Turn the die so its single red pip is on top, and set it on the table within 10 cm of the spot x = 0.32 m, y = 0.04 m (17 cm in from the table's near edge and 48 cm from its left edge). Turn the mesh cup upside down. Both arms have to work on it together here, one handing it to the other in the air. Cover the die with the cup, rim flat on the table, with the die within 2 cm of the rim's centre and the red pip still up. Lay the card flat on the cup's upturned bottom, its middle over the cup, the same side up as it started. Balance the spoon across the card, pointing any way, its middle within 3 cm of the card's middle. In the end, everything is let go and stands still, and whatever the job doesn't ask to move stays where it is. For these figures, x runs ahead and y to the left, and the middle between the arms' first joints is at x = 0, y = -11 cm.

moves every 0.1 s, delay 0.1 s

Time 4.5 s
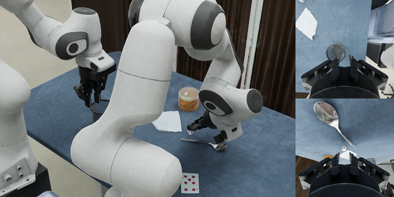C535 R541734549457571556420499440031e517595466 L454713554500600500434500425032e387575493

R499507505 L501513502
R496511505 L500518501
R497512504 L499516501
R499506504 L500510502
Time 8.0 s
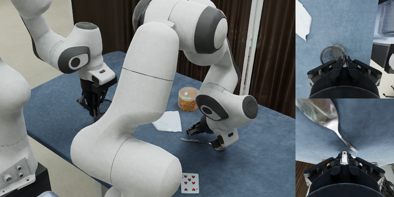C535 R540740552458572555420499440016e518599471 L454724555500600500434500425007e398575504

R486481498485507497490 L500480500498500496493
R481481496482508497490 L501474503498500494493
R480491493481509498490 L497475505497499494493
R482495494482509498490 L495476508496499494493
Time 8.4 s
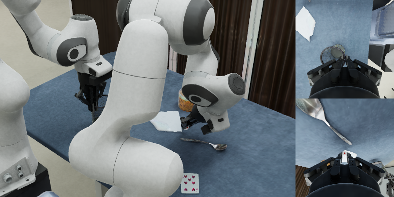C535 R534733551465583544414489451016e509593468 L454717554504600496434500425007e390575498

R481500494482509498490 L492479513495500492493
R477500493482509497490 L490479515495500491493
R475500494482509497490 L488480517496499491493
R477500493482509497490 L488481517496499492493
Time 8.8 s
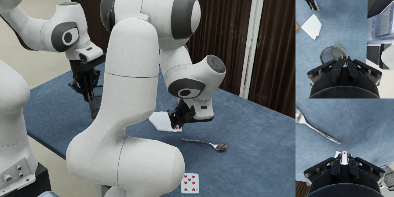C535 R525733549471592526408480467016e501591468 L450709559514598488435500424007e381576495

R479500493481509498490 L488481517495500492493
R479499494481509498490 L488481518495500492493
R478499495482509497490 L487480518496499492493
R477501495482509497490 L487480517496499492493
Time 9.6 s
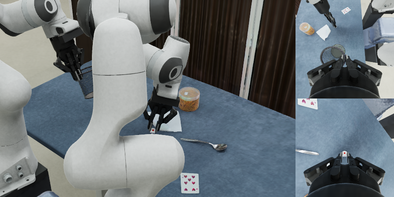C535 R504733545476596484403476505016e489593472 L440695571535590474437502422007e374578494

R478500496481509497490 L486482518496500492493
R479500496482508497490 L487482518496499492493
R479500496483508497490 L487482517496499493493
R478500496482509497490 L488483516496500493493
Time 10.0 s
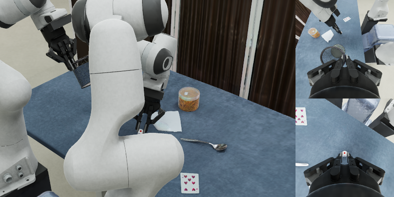C535 R494733543474589463404482523015e485598478 L435688577545583467438503422007e374577498

R479503497482509497490 L490486514497500494493
R482506498483508497490 L492490512498499496493
R490505499490505498490 L496494507
R494506500492504499490 L499496504
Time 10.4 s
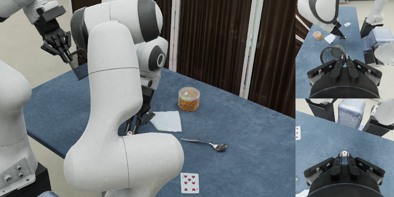C535 R486735541471579446408492538015e482607485 L431684581551578463439503421007e375577501

R495505499492505499490 L499498503
R494508499491504499490 L499498503
R495509501494503499490 L499498503
R496504501496502499490 L499499502
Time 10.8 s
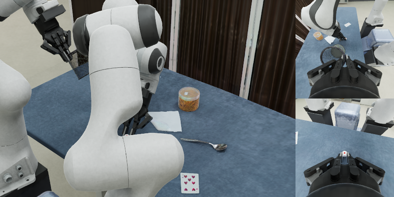C535 R483738540468573439410497544015e482613489 L431683582551578464439503421007e375577502

R498503500497502499490
R499506500497501499490
R498508500497501500490
R499506501
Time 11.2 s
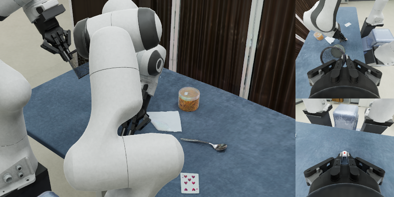C535 R482740540467571437411499546015e482615491 L431683582551578464439503421007e375577502

hold
hold
hold
hold
R501499500499500499540 L506500496497500496493
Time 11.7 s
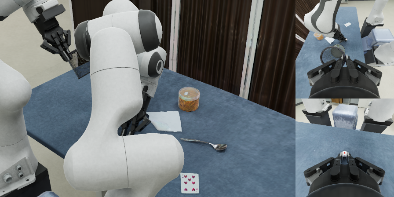C535 R482740540467570437411499546015e483617492 L431683582551578464439503421007e376577502

R501499500499500499540 L512500492495500492493
R501486500505500502540 L518501489493500489493
R501473500510501505540 L520501489492499488493
R507463498516502507540 L522500488491499487493
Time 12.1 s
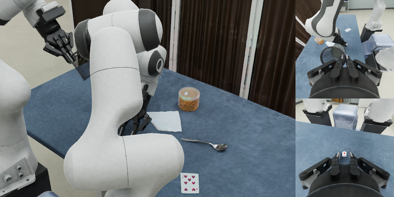C535 R482737541466572440411496546037e483614490 L436683578559569458440504420007e377577504

R512465496517502508540 L521500488491499486493
R517475496518502508536 L521501488491499487493
R518477495518502508528 L521500488491499487493
R519476497518502508520 L521500489492499487493
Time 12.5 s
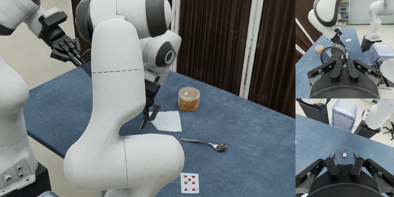C535 R488723541456582463414473543073e488595474 L445683571572549450442503419007e382576512

R518475496518501509512 L521500489492499486493
R518475497518501509500 L521501488491499486493
R518476497518502508500 L521501488491499487493
R518475496518502508500 L521500489492499487493
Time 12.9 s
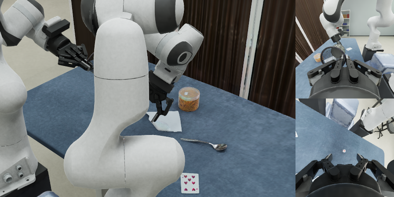C535 R496712540446583486419453535085e494586461 L453683565580527446443502418007e392577521

R518475497518501508500 L521499490492499487493
R519475497518501509500 L520500489491499486493
R519474498518502509500 L521502489492499487493
R517474497518502509500 L522501489492499487493
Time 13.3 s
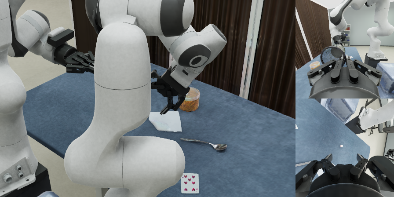C535 R504701539437577509425437522085e497580449 L461683560583505445445501417007e406580531

R516474497518501509500 L521499490492498487493
R511475499517501509500 L519499490491498486493
R509475501517502508500 L519501490491498487493
R501473503518501508500 L520501490492499487493
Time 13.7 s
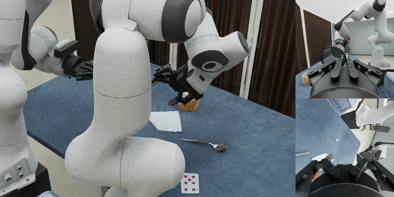C535 R510690539430565528433426505085e500578441 L469683554583483448447500415007e419588540

R496471504518501508500 L521501491492499487493
R496483503510501506500 L512500495495499492493
R495487503508501504500 L508501498497499495493
R492487505509501504500 L505498500498499496493
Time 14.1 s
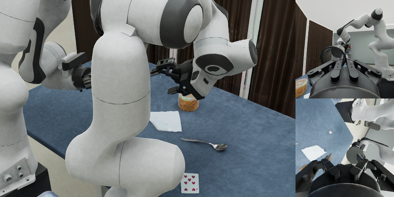C535 R509682540426554539439421492085e500577436 L475683550581469450447499415007e427595546

R491484505510501505500 L507498498497499495493
R494488502507501504500 L507503497498500496493
R495491502506501503500 L503501500
R497492502505501502500 L501500502
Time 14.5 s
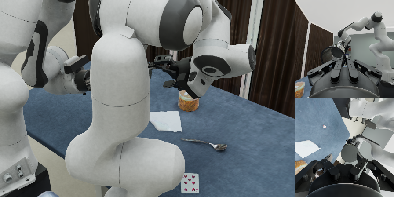C535 R506676542424545547443420482085e500576434 L477683549579463451447499415007e429597547

R496493501504500502500 L500499502
R496493502504500502500 L500500501
R496493502504501503500
R497493502504501502500
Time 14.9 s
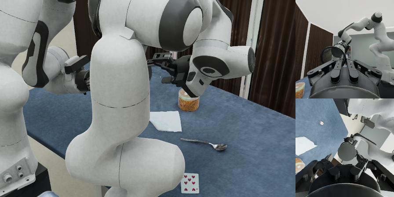C535 R505674543423541549444420478085e499576433 L477683549579463451447499415007e429597548

R498496500503500501500
hold
hold
hold
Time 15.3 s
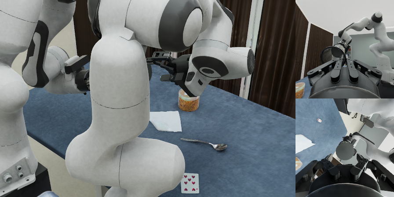C535 R504672543422538550445420476085e499576432 L477683549579463452447499415007e430597548

hold
R489504504
R481508508
R481509509
R488507509
R493504507
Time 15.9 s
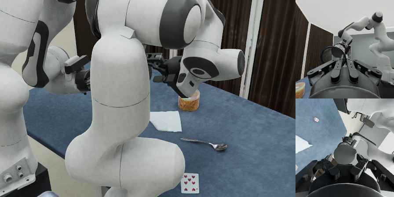C535 R498675546422538550445420476085e498576434 L477683549579463452447499415007e430597548

R491505507
R492505505
R495502505
R496501504
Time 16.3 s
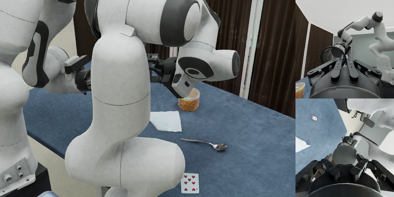C535 R496676548422538550445420476085e498576436 L477683549579463452447499415007e430597548

R494503505
R493505505
R494504505
R496502504
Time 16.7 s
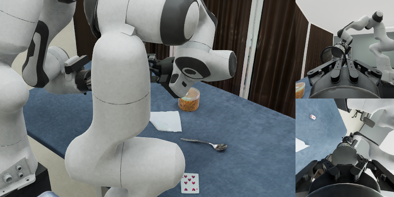C535 R493677549422538550446420476085e498577437 L477683549579463452447499415007e430597548

R498501502
hold
hold
hold
R500500501500500500460
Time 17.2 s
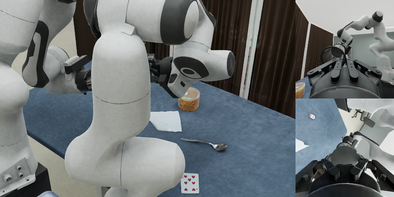C535 R493678550422538550445420476085e498577438 L477683549579463452447499415007e430597548

R500500501500500500460
R500500501500500500460
R500500501500500500460
R500500501500500500460
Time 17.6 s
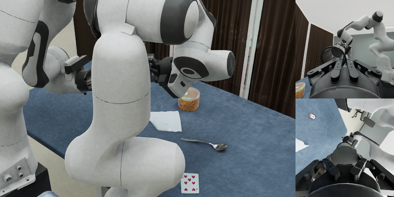C535 R493678550422538550445420476079e498577438 L477683550579463452448499415007e430597548

R500500500500500500460
L500499499500500500527
L500499499500500500527
L488505506500500500526
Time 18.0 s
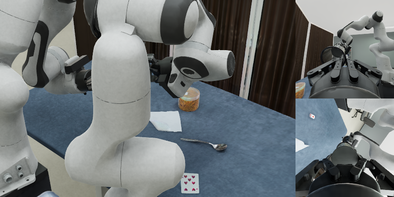C535 R493678550422538550445420476079e498577438 L477683550579463452448499415013e429598549

L475511513500500500517
L477510513500500500509
R501503499498499496490 L480509512503501505500
R503506498497497491490 L482509510507503510500
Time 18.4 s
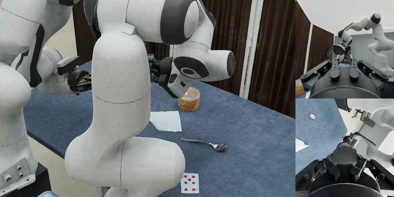C535 R493678550422538550445420476079e498577438 L470687554580464452448498415034e428601553

R500510496495495486490 L476511515510503514500
R497512494494494484490 L475509516510503514500
R494517493494495483490 L480510512510504515500
R493517493494495483490 L482510511510505516500
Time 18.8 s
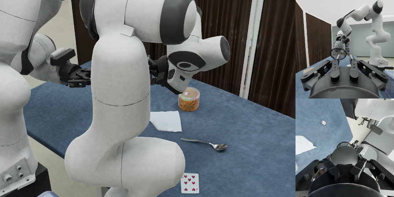C535 R493683549429556542432431477079e496576436 L461691560582486445444501417034e423595549

R492517492494495483490 L480510513511504516500
R493517492494494483490 L479509513511504516500
R493517492494495483490 L479509512510503516500
R494518492493495484490 L479510512510503515500
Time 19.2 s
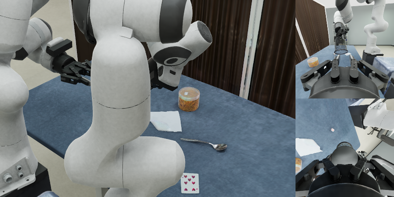C535 R489691546443577529418449476079e493576435 L452696566578517440439501421034e417588541

R494517493494495483490 L479510513511504515500
R494516493494495483490 L479510513511504516500
R494518493494495483490 L482508512509503514500
R493518493494494483490 L485507509507502511500
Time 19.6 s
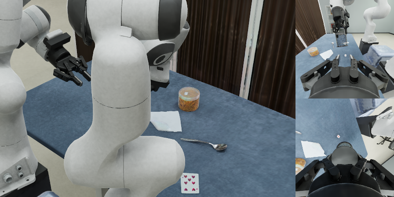C535 R486697544459589519410464474079e491576436 L445700572570539441435501424034e412583535

R495517494494495483490 L491505503504501506500
R496516494494496483490 L497502500
R498510496497497489490
R499508498498498491490
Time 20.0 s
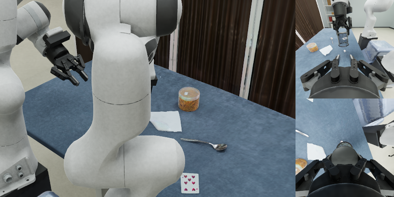C535 R483704542479597508407482469079e489577439 L442701573566547442434500425034e409581532

R500508497497497492490
R498509496496497490490
R496507498497498492490
R499505499498499493490
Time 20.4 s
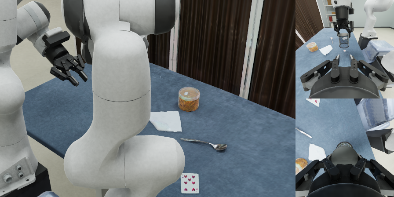C535 R481707540490599503406491466079e488577442 L442701573566547442434500425034e409581532

R500506497498498494490
R499507498498498493490
R499506498498499494490
R499502500499499496490
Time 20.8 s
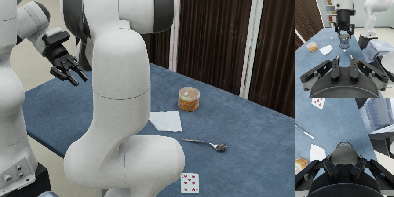C535 R480710539499600500407499463079e487578444 L442701573566548442434500425034e409581532

R501500500
R502499500
R502500499
R502500499
R502500499
R502500499
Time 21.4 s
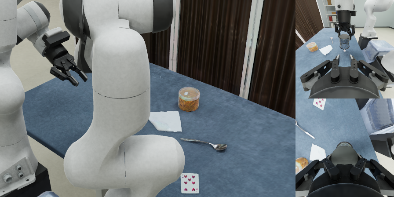C535 R480710540500600500407500463079e487578444 L442701573566548442434500425034e408581532

hold
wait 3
R500513500
R500524501
R500525502
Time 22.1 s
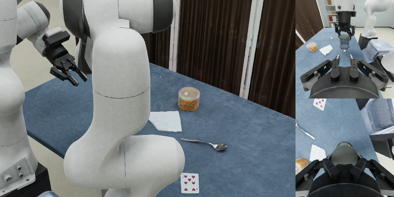C535 R481714539500600499407500463079e487579446 L442701573566548442434500425034e408581532

R500519503
R500512502
R500513501
R499514501
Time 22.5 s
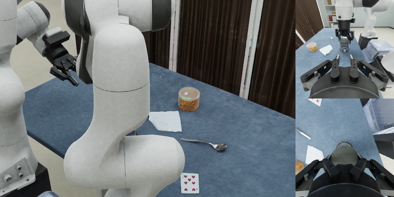C535 R481720539500600499407500463079e487581451 L442701573566548442434500425034e408581532

R499510501
R499507501
R500507501
R500508501
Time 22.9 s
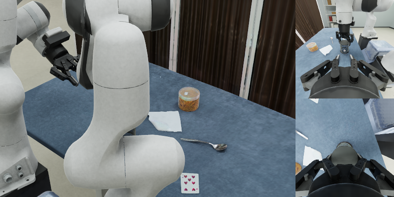C535 R481724539500600499407500463079e486582455 L442701573566548442434500425034e408581532

R500508501
R499508501
R499504501
R499501501
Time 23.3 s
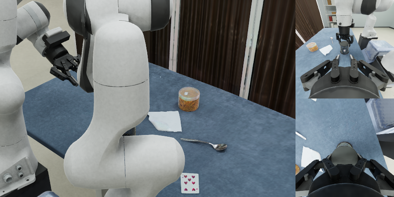C535 R481726539500600499407500463079e486583456 L442701573566548442434500425034e408581532

R500500501
hold
R500500501500500500514
R500500501500500500506
